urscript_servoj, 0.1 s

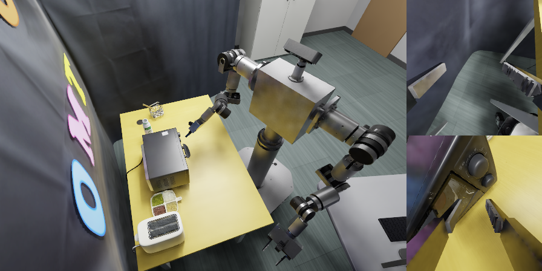R joints 100 -91 46 105 -31 -94 -72, 405 -379 174, 61 -25 -76, -78 -39 -50, 33. L joints -79 -90 105 -98 23 42 -24, 501 445 71, 74 3 -67, 2 -100 -3, 78. Torso joints 12. Base. Camera 877 364 1283, -39 -48 -79, -78 63 0
servoj([1.7490, -1.5932, 0.8081, 1.8343, -0.5375, -1.6435, -1.2525]) # right
rq_move(147) # right
servoj([-1.3723, -1.5732, 1.8367, -1.7149, 0.3986, 0.7377, -0.4268]) # left
rq_move(1) # left
set_torso([0.012])
set_base([0.000, 0.000, 0.0000])

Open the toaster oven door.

servoj([1.9472, -1.7506, 1.0508, 1.8314, -0.3222, -1.8561, -1.2155]) # right
rq_move(154) # right
set_base([0.000, 0.000, 0.0003])
